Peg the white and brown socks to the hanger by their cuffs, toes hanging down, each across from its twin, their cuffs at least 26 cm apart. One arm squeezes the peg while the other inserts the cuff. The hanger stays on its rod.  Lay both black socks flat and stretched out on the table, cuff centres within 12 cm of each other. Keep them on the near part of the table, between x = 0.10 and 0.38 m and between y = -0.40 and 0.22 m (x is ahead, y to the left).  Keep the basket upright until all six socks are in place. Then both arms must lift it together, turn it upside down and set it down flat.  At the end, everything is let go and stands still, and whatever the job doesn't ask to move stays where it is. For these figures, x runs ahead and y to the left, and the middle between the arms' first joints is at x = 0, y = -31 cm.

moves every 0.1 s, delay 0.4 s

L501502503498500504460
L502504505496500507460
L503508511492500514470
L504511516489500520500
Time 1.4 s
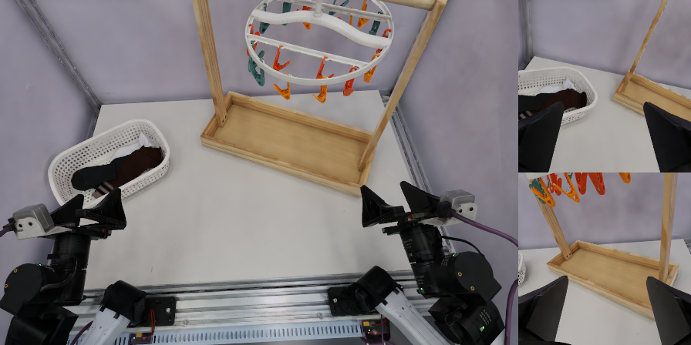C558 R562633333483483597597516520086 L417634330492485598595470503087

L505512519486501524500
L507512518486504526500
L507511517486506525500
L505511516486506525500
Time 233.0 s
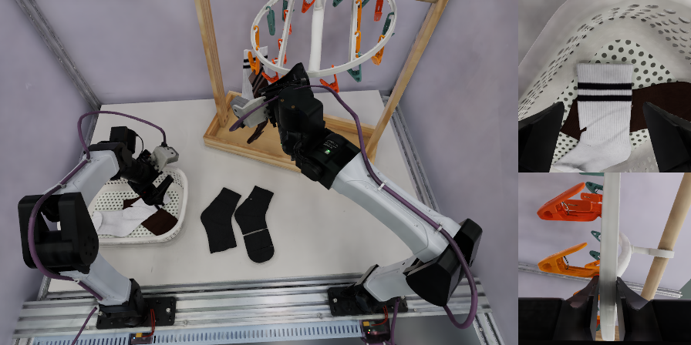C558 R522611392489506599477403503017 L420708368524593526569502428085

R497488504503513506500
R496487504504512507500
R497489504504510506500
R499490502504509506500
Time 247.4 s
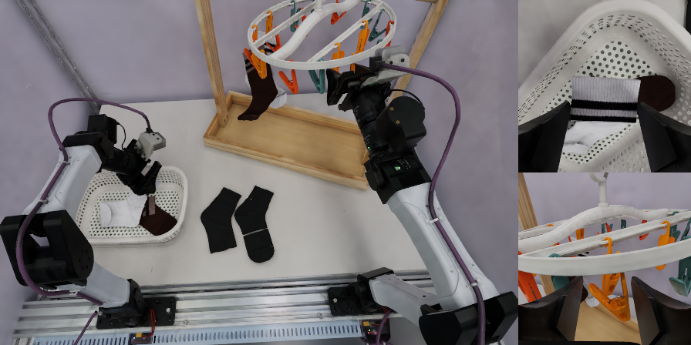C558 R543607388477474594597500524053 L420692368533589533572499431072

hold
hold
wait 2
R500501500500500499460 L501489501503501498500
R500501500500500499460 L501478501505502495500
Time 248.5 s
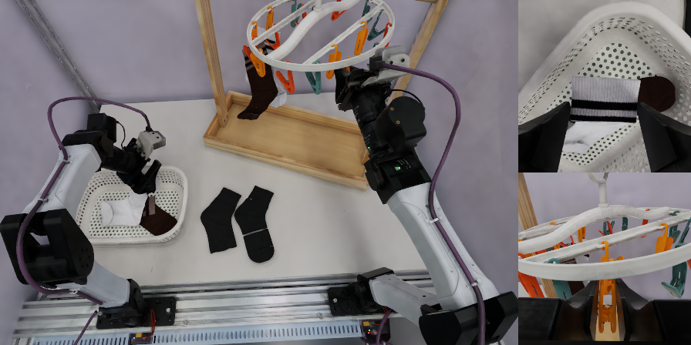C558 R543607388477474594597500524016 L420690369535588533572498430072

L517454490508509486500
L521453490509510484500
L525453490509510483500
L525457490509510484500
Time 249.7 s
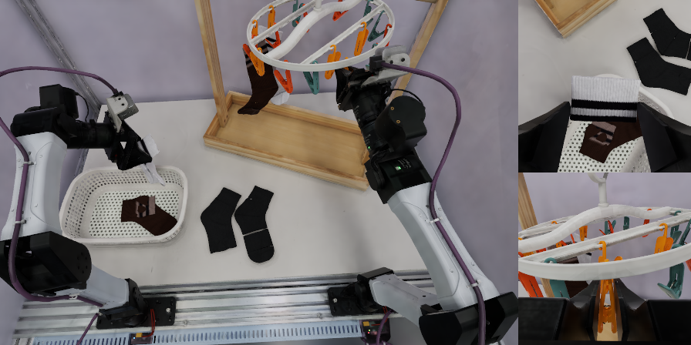C558 R543607388477475594597500524014 L431653371568558545557498418072

L546478497506506480500
L548480499506505480500
L548478501507504480500
L550478502507504480500
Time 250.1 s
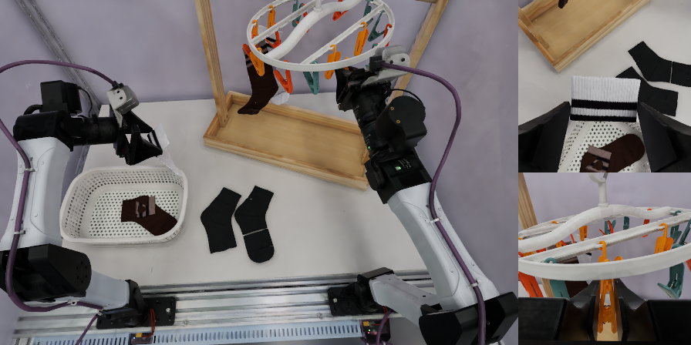C558 R543607388477475594597500524014 L442644370578543544550498414072

L537479503507503484500
L536478504507502484500
L537479503507501484500
L545482501507502483500
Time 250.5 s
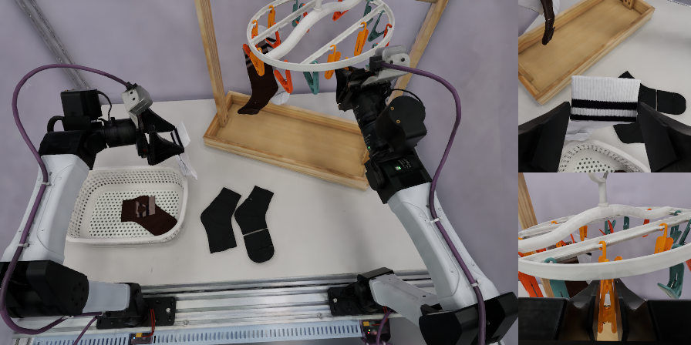C558 R543607388477475594597500524014 L456642370587528541545493411072

L536483501506500486500
L534481505507498485500
L534483509507497484500
L542489509505497482500
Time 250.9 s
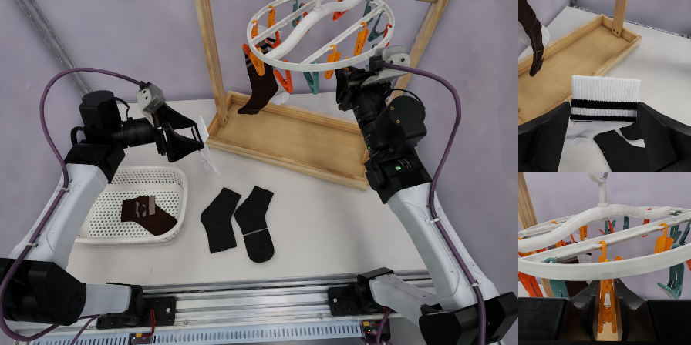C558 R543607388477475594597500524014 L468640371592514538539490409072

L534492508503497485500
L532488509504496484500
L532483509505495483500
L540483508506496481500
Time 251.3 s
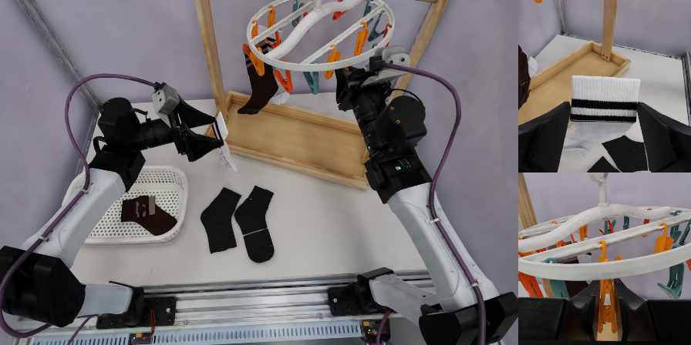C558 R543607388477475594597500524014 L480636370594501533533491406072

L532489505504497484500
L531488506503496483500
L530483507504495482500
L537481507505496480500
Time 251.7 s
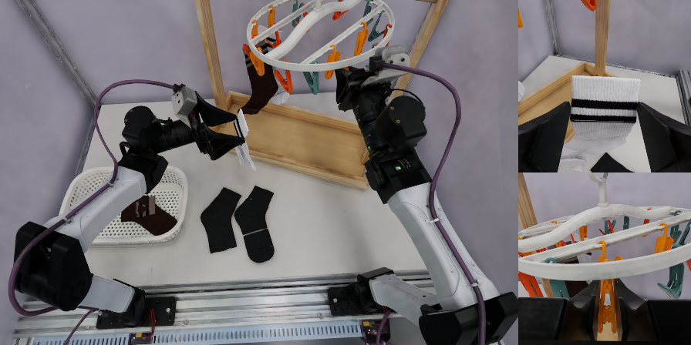C558 R543607388477475594597500524014 L490635371595490531530491405072

L529482505504496483500
L528476507505496483500
L527470507505495482500
L530468507506495481500
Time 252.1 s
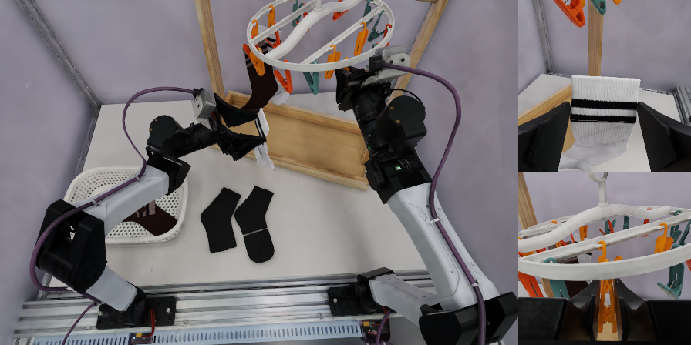C558 R543607388477475594597500524014 L504636372594478527526490404072

L536475506504497482500
L537479507502497483500
L526478509501496486500
L525478509501495487500
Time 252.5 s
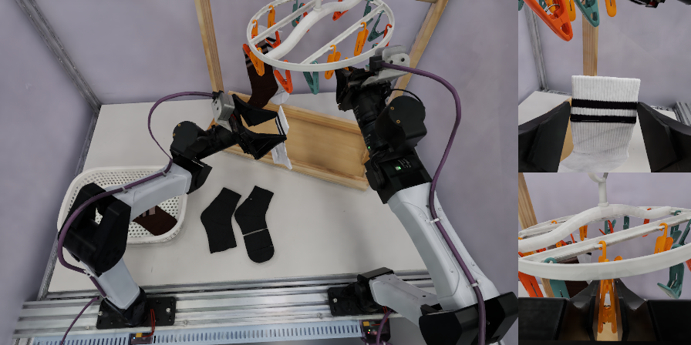C558 R543607388477475594597500524014 L515635373591467525523491403072

L524478509500495489500
L518479509500495490500
L519485509499495493500
L517490510498495495500
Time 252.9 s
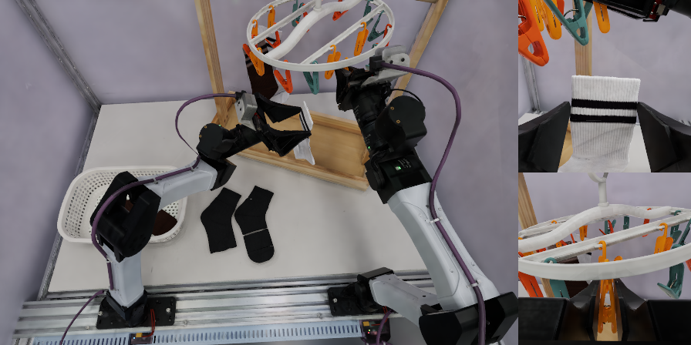C558 R543607388477475594597500524014 L527633374588458522520492402072

L518489512498495495500
L513492510498495496500
L512496509497495497500
L510496509497494498500
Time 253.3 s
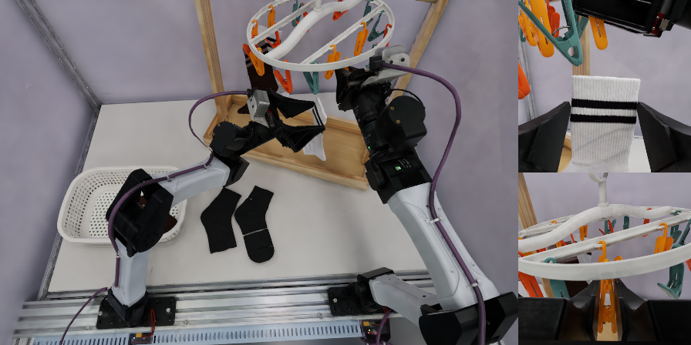C558 R543607388477475594597500524014 L535630375586453520519493402072

L510494509498494497500
L509494509498495497500
L509495509498495497500
L508496509498495498500
